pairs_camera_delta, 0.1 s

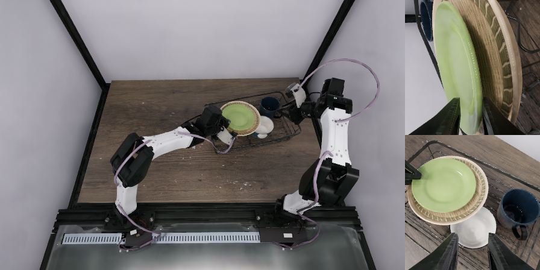R 315 -101 869, -52 -13 84, 72 -60 35, 25. L 108 -51 981, 60 -19 77, -40 76 51, 18. Camera 958, -1 -51 -86

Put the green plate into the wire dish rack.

R: position x=+0 y=+0 z=+0 grip=+1 | L: position x=-34 y=+13 z=-40 rotation rx=+0.1 ry=+0.2 rz=-0.1 grip=+1
